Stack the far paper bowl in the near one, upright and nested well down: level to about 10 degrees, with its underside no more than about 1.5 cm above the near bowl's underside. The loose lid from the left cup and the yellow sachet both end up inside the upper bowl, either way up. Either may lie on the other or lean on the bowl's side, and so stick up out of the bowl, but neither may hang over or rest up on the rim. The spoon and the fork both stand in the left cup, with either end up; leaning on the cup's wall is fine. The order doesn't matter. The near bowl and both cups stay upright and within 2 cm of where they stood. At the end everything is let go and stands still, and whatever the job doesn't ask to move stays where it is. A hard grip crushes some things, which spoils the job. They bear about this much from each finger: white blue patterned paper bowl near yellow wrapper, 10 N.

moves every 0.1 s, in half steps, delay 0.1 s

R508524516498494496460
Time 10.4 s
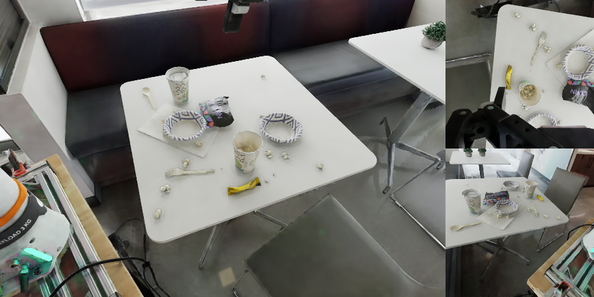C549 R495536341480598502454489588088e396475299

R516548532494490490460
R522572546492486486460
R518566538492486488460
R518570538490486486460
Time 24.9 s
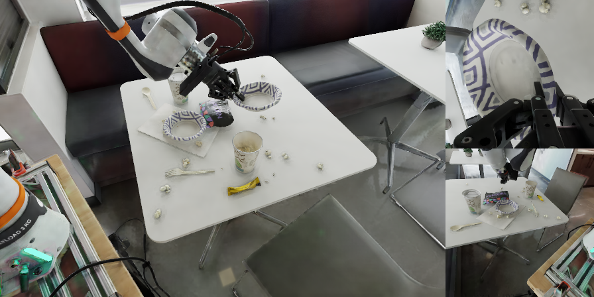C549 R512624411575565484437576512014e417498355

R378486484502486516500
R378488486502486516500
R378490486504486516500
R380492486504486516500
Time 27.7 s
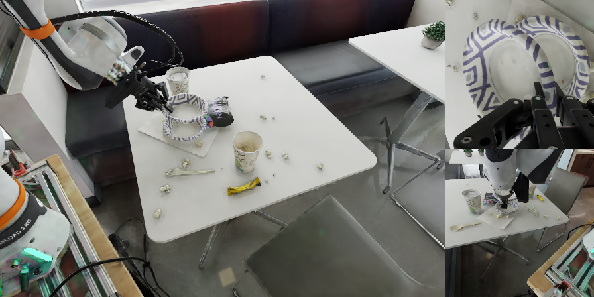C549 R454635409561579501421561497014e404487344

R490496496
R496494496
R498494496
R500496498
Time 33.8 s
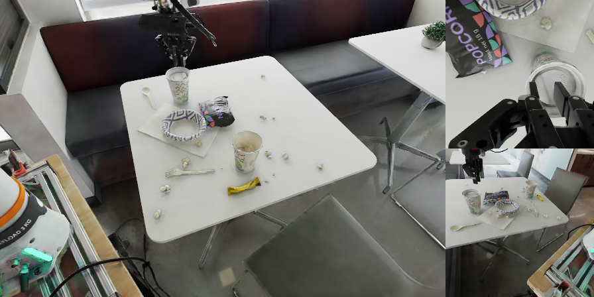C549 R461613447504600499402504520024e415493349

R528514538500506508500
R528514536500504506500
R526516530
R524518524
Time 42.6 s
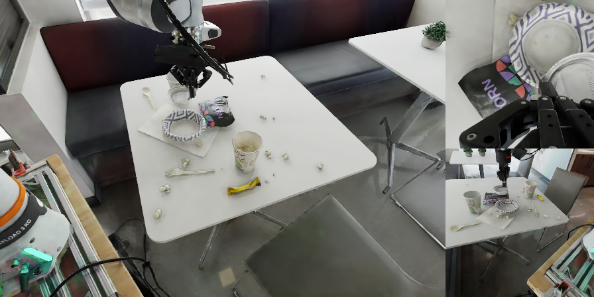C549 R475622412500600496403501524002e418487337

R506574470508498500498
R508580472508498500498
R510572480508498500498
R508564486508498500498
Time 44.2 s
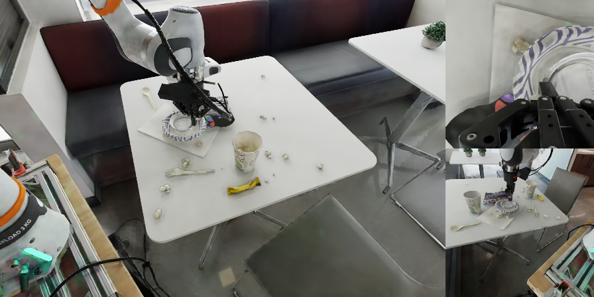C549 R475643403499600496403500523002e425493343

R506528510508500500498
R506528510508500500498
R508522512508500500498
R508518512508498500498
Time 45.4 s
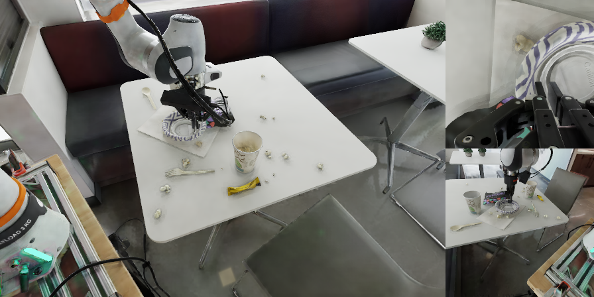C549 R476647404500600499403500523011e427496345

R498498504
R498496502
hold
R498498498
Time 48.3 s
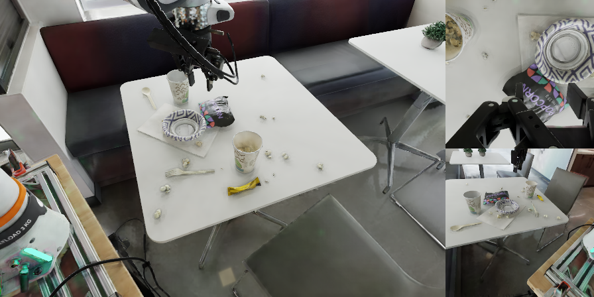C549 R484599395504600505410501544052e407478317

R542426404502528494500
R542454406502526494500
R532474428500520496500
R532488430498518496500
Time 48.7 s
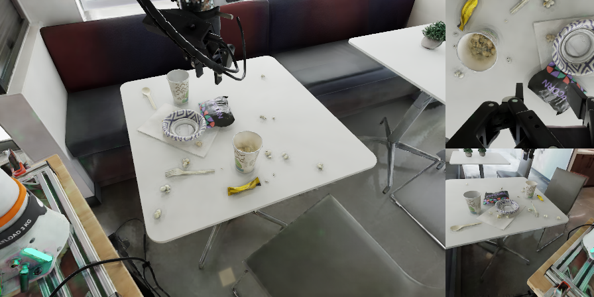C549 R491586382507599508417501556052e400476307

R538494428498518496500
R544496418500518496500
R540496430500516496500
R544496428500516494500
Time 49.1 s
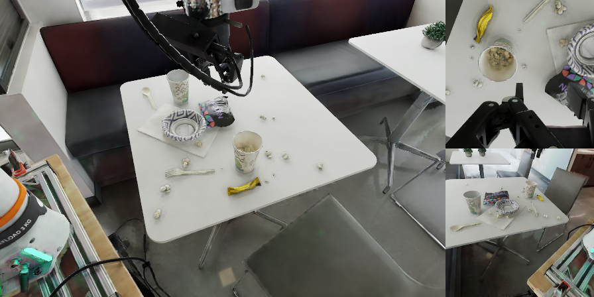C549 R496586372508599508422501563052e399475304

R546496426502514492500
R554498420502514492500
R548498434502512492500
R548512436502514490500
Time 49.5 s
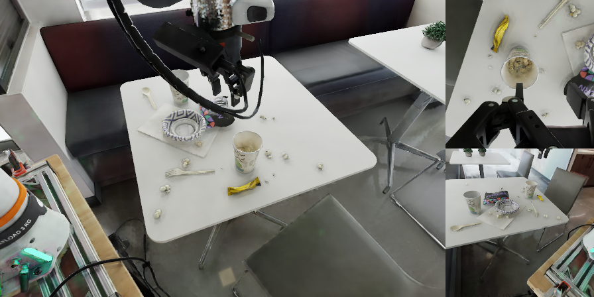C549 R501586361509599508428501569052e398475302

R548528438502516490500
R550542432502518490500
R542538444502516492500
R538556460502516492500
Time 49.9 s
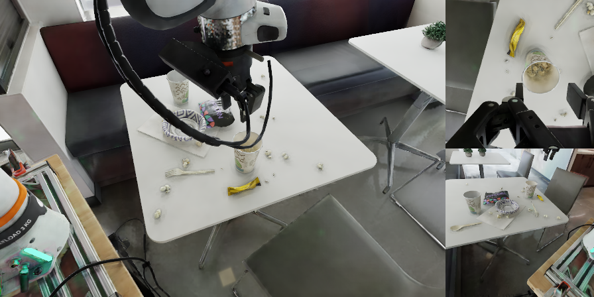C549 R506589351512599509434501575052e399475301

R532574476502516492500
R530592484502518492500
R526582490502516494500
R524586494502518494500
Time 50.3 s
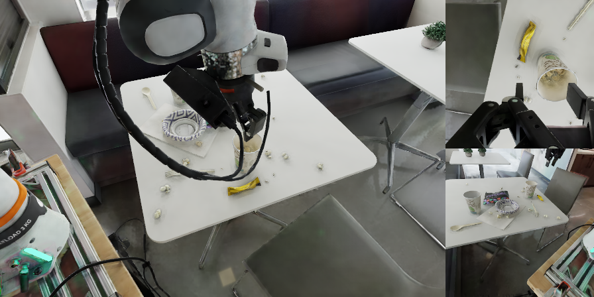C549 R509598346515598510440501580052e403476303

R524588498502518494500
R522596500502520494500
R520582502502516494500
R520586504502516494500
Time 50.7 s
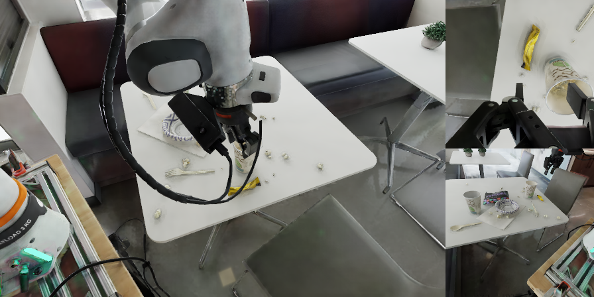C549 R509610345517598510446501584052e410477308

R520588508502516494500
R518594508502516494500
R518584508500512494500
R518578506498510494500
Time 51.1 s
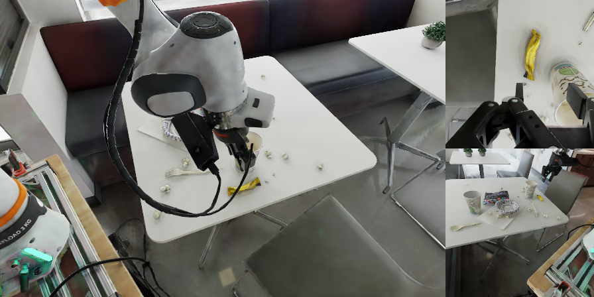C549 R509622345519598511454499589052e418480315

R520568502498508494500
R524558500498508494500
R526550500500506494500
R528542502500504494500
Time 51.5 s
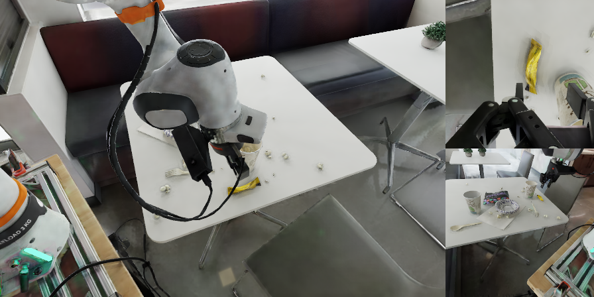C549 R508631345520597510459499591052e424483321

R528536504500504494500
R528532506500502494500
R526530508
R526528508500502496500
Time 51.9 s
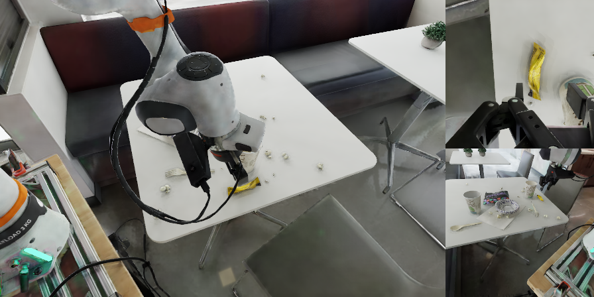C549 R508636345522597510461499592052e429486322

R524528506
R524524506
R524520506
R524514506
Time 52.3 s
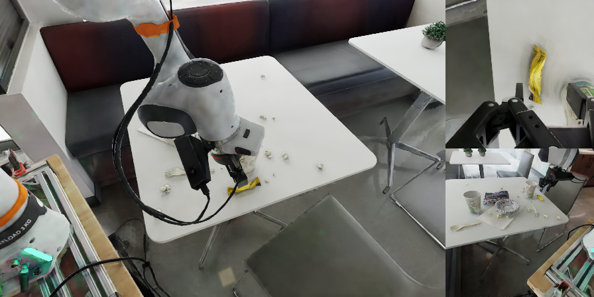C549 R509638345522597510462499593052e431487322

R524510506
R524508506
R522508508
R518508506
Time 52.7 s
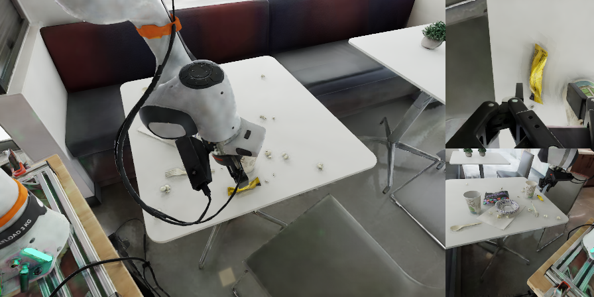C549 R510639345522597510462499593052e433488322

R512508504
R506506502
hold
hold
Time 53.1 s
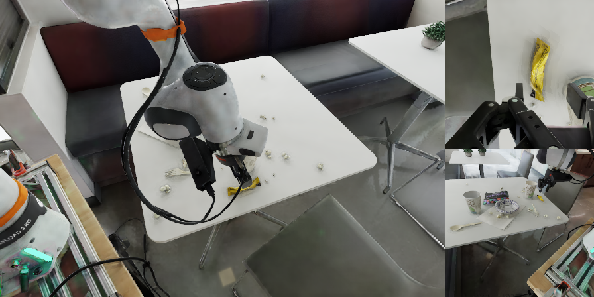C549 R512640346523597510462500592052e434489323

R498496500
R498496500
R498496500
R498496500
R498496500
R498496500
R498496500
R498496500
R494514496
R490534494498498498500
R490550492
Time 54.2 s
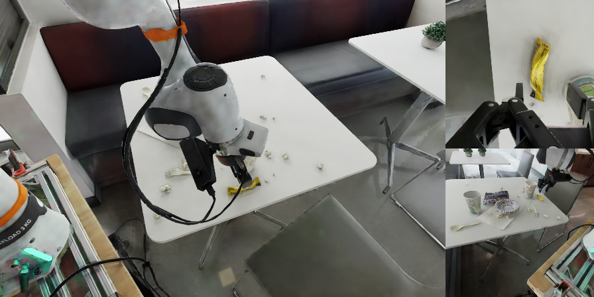C549 R512640346524597510462500592052e435490323

R488562490
R490556492
R494552494
R500544498
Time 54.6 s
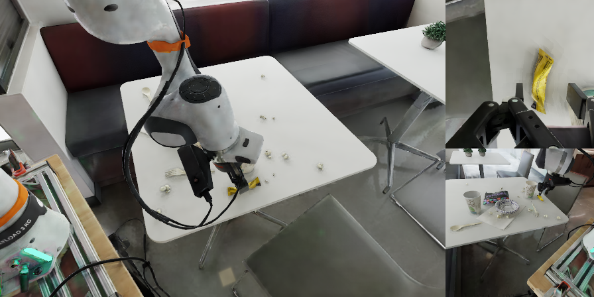C549 R510646345524597510461501592052e440493322

R504538502
R506530502
R508528502
R506530502
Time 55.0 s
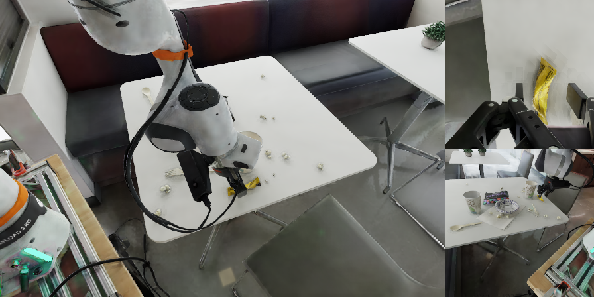C549 R510650345524597509462501592052e444495322

R506530502
R504530502
R504530502
R506526502
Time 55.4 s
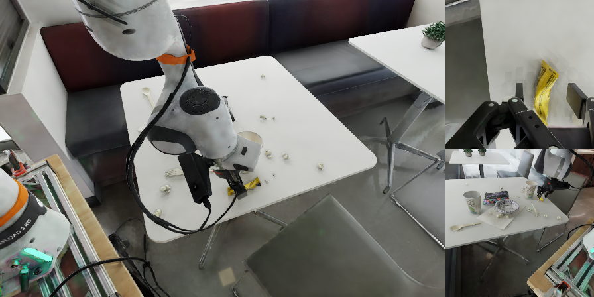C549 R510652345524597509462501592052e446497321

R506522502
R506518502500498500460
R504514502500496500460
R504514502500496500460
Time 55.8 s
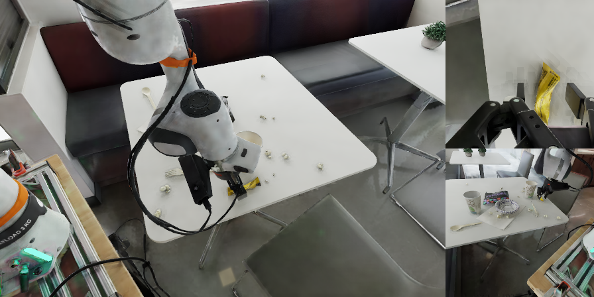C549 R510653345524597509462501592045e447498321

R502512502500498502460
R502510500500500502470
R502506502500500500479
R500502500500500500488
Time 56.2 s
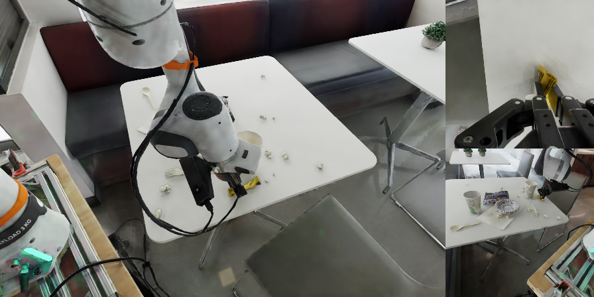C549 R511654345524597510461501592012e448499321

R498502498500500500488
R498502498500502502488
hold
hold
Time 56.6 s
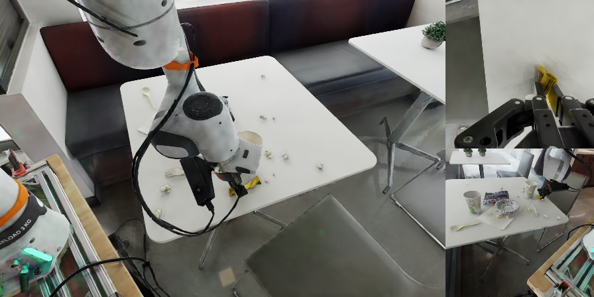C549 R511654345524597510460501592012e448499321

hold
hold
hold
hold
hold
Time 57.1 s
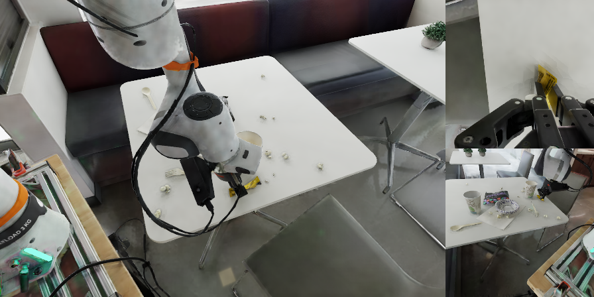C549 R511654345524597510461501592012e448499321

R496502500
R496502502
R496502502
R496502502
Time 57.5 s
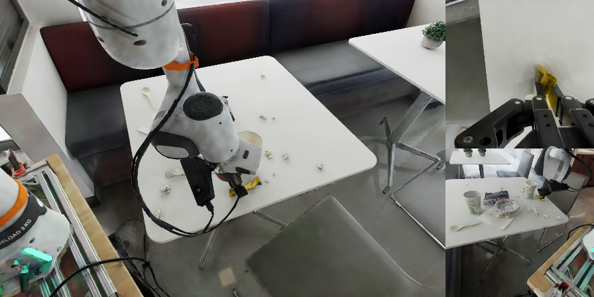C549 R511655345524597509461501592012e448499321

R496502502
R496502502
R496500502
R496500502
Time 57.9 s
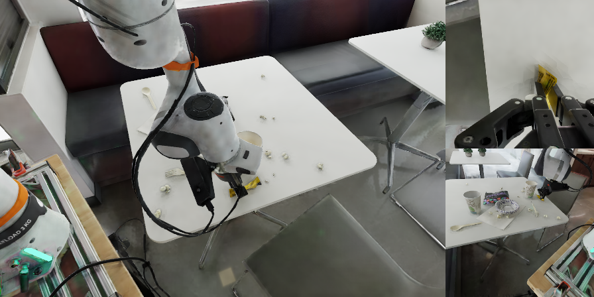C549 R511655345524597509461501592012e448499321

R496500502
R496500502
R496470502
R496438502
R496400502500504500490
R500364502500508496490
R500334502502510494490
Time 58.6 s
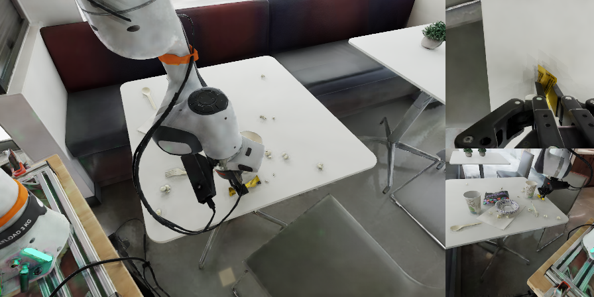C549 R511651344521597508461501592012e443496324

R490356504504510494490
R482356502504510494490
R478394496504508496490
R480388494504510496490
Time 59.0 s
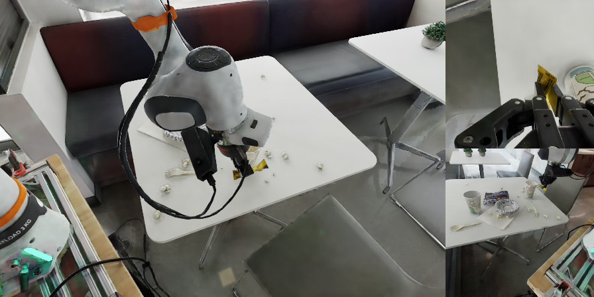C549 R513632346523597507466502594012e427486325

R482410498504508498490
R484388502506510498490
R484408504506508496490
R472390524508512496490
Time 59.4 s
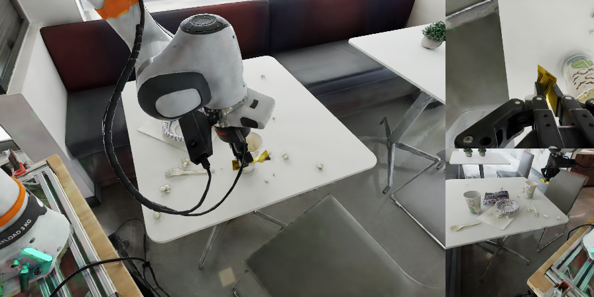C549 R512621344523597503470504595012e417480317

R456376544508516496490
R442392566508516496490
R434410578510514494490
R432434580508512494490
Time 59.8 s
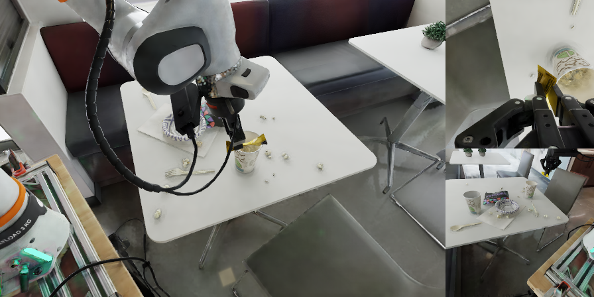C549 R507608350523597502478504597012e409477306

R448458558506510494490
R450472554506508494490
R450478556504508494490
R444480566504508494490
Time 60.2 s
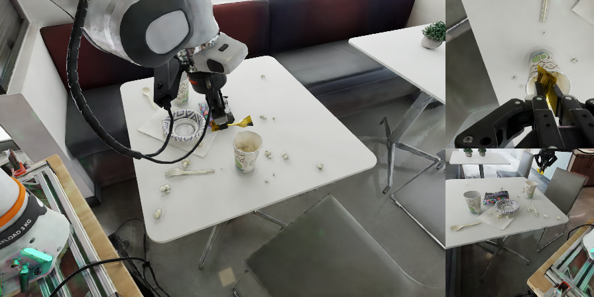C549 R498603360523597502483502599012e404476302

R454480556504506494490
R454480558504506494490
R450480562504508494490
R442480570504508494490
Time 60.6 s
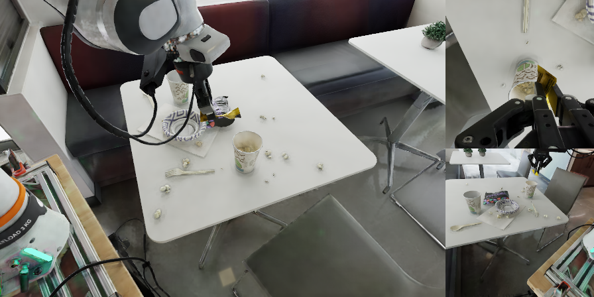C549 R491604369523597501488502599012e403476303

R452478560504506494490
R454484562504506494490
R454488564504506494490
R450492572502508494490
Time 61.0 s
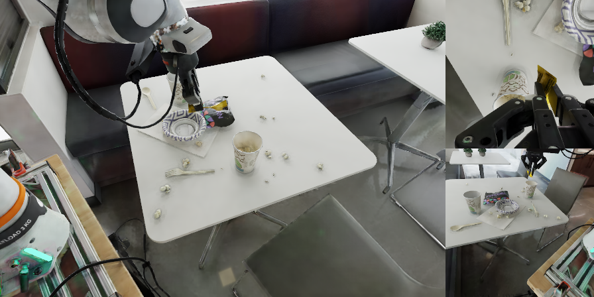C549 R482604377523597500492502600011e401476305

R462492562502506494490
R466508562502506494490
R470524564502508494490
R466538570502510494490
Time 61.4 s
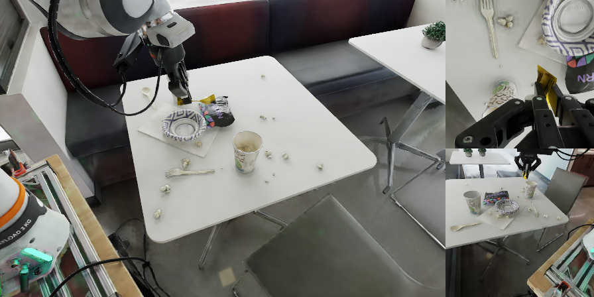C549 R474605385523597499497501600011e401476308

R476532564502506494490
R480544566504506494490
R484554564506506494490
R482568568506508494490
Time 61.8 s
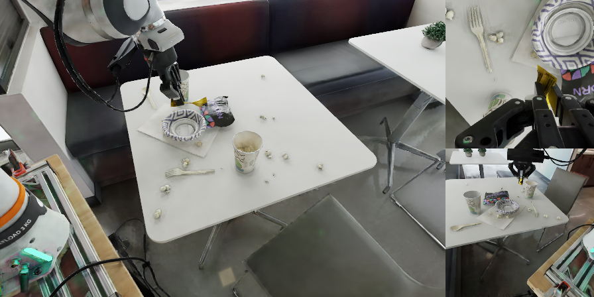C549 R468611390524597496502504600011e403477315

R486556560508504496490
R484562562508504496490
R484566564508504496490
R484564564508504496490
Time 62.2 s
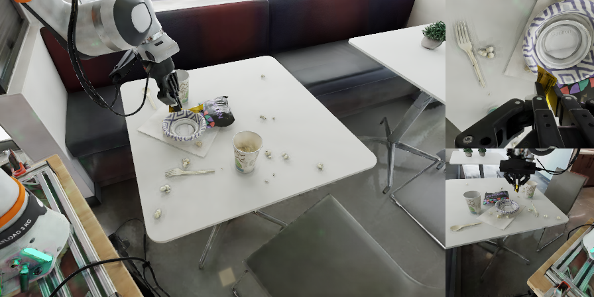C549 R465621395524597494507505600011e407479324

R480568566510504498490
R480570566510504498490
R486550556510502498490
R488540552510502498490
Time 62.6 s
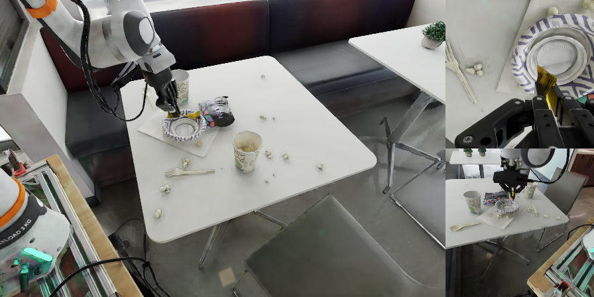C549 R462631399525597492511505599011e411483333

R490532548510500498490
R494518544510498500490
R496508538510498500490
R498514534510496500490
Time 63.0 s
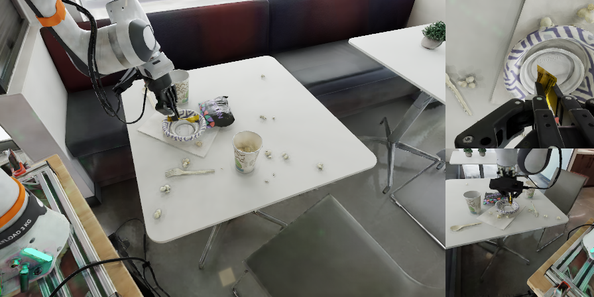C549 R461636402525596491513506599011e413486339

R498522532512496500490
R496522530512496500490
R498526528510496500490
R498522528510496500490
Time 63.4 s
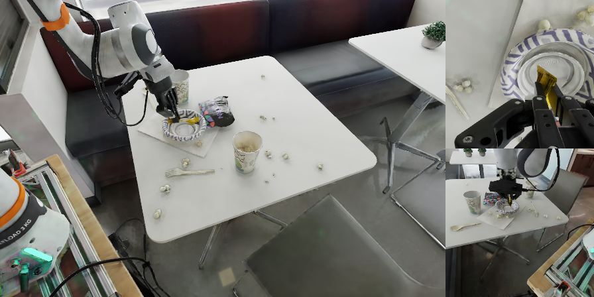C549 R460639402525596492513505599011e414488341

R500520530510496500490
R498518530510496500490
R498518530510496500490
R498514528512496500490
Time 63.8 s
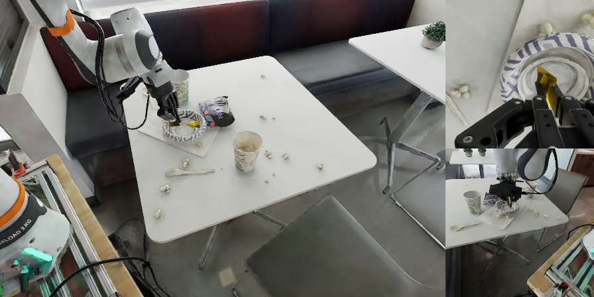C549 R461643402525596491514506599011e415489344

R498512528512496500490
R498510528512496500490
R498506528510496500490
R496502528510496500490
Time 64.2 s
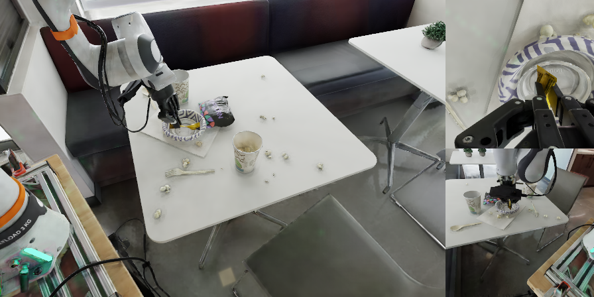C549 R461645402525596491514505599011e415491345

R496498530510496500518
R496496528510496500518
R496496528510496500518
R496496526510496500510
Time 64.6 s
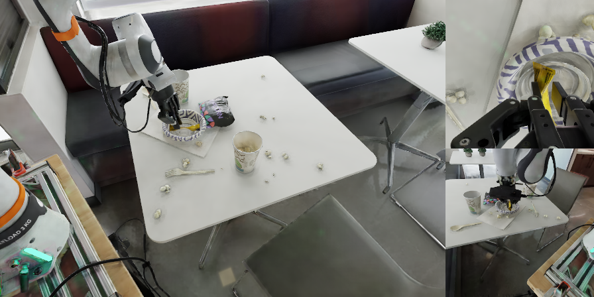C549 R461645403525596492514505599024e416491346

R496498522508496500500
R498500514506498500500
R498500506
hold
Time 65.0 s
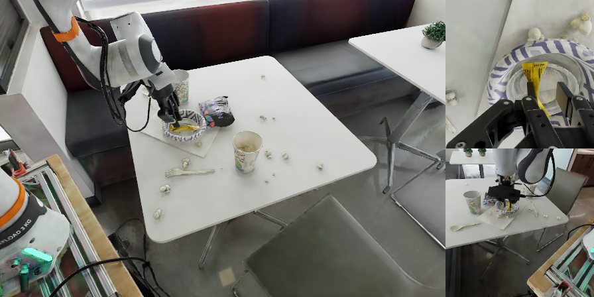C549 R460645406525597496512501599029e416491346

hold
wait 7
R500472498
R500446498
R512424476500496508508
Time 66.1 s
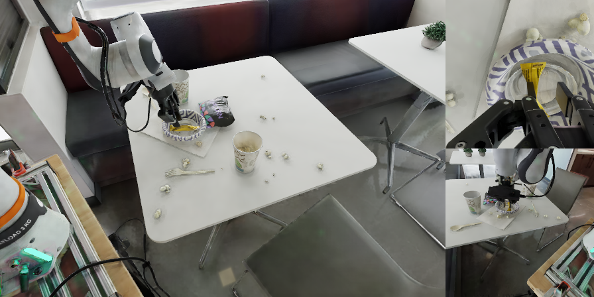C549 R460645406526597496512500599029e416491345

R524408450498494514508
R534422418496490522507
R538440398496488526500
R534460390496486530500
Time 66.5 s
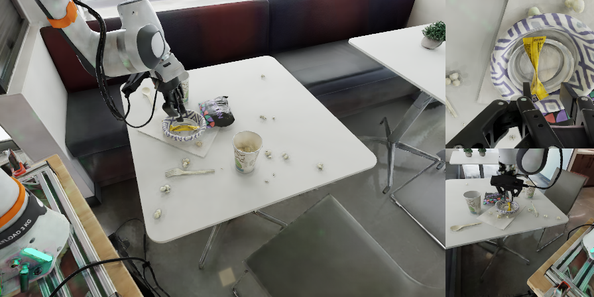C549 R466636403520598498510499599038e416487338

R516476412496488524500
R514482416496486524500
R512486418498486526500
R518486412498484530500
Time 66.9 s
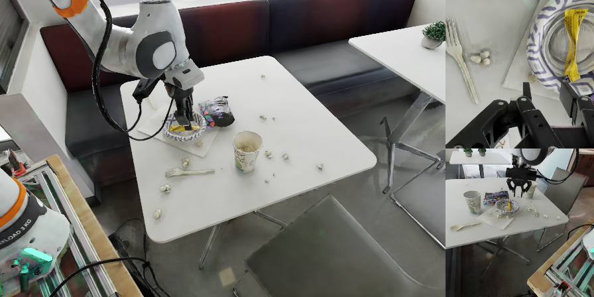C549 R473634390509600499506501600038e418484331

R514484428498486524500
R516490428498486526500
R516496432500486528500
R520502432500484532500
